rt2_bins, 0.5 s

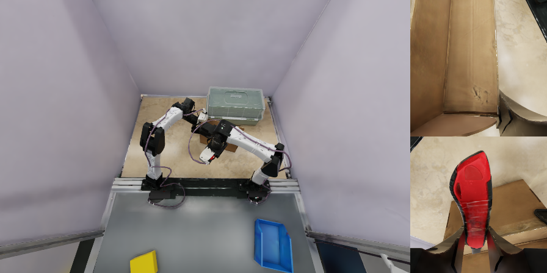R 179 -66 216, 1 6 -100, 59 81 5, 33. L 329 13 158, -25 -83 -50, -96 28 1, 62. Camera -160 20 978, 47 -1 -88, 0 -100 2

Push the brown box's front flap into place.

0 127 86 127 128 128 78 255 151 149 130 128 128 146 194
